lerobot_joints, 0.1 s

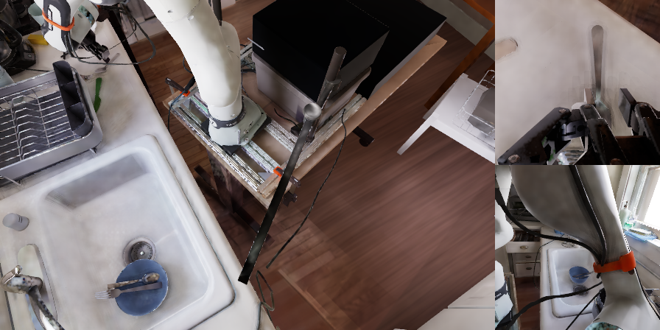R joints -43 22 -28 -126 0 145 -87, 150 -539 45, -17 -6 -98, -31 95 0, 30. Camera 358 475 918, -30 -31 -90, -72 70 0
{"j1.pos": -43.1, "j2.pos": 21.8, "j3.pos": -28.1, "j4.pos": -125.7, "j5.pos": -0.1, "j6.pos": 144.6, "j7.pos": -86.6, "grip.pos": 35}

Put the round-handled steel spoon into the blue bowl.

{"j1.pos": -44.1, "j2.pos": 25.1, "j3.pos": -27.3, "j4.pos": -124.9, "j5.pos": 0.8, "j6.pos": 146.9, "j7.pos": -87.0, "grip.pos": 35}
